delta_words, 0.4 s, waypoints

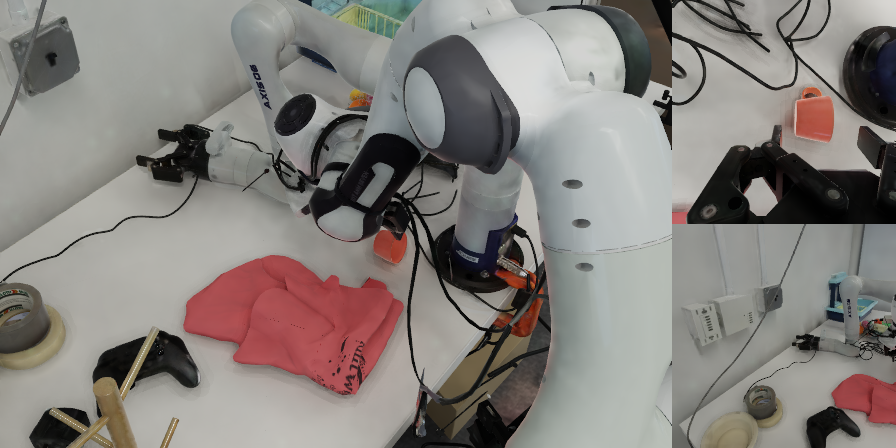R 77 898 921, 38 89 26, 84 -21 -51, 75. Camera 974, 0 69 72, 100 0 0

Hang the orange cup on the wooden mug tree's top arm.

R right 13 down 31 away 7 tipaway 0 open 1
